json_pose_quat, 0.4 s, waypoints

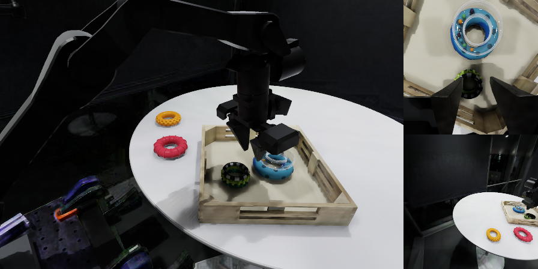R 481 -109 84, 11 -5 -99, -25 -97 2, 41. Camera 132 -323 367, 58 62 -52, 73 -68 -1
{"arm": {"position": [0.481, -0.109, 0.084], "rotation": [0.017, 0.990, -0.126, 0.058], "gripper": 0.041}}

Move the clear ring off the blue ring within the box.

{"arm": {"position": [0.537, -0.160, 0.091], "rotation": [0.037, 0.964, -0.202, 0.170]}}
